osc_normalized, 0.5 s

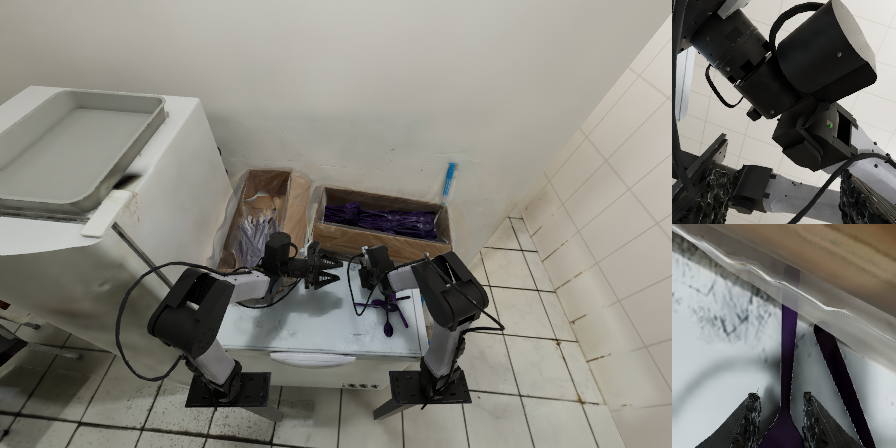R 363 -134 38, 53 16 -83, 27 -96 -2, 23. L 273 -18 221, 1 -98 -17, 28 -16 95, 55. Camera -116 12 940, 62 -3 -79, -1 -100 3

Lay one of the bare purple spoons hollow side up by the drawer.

[0.003, 0.004, 0.000, 0.000, -0.001, -0.003, 0.49, 0.000, 0.000, 0.000, 0.000, 0.000, 0.000, -0.19]
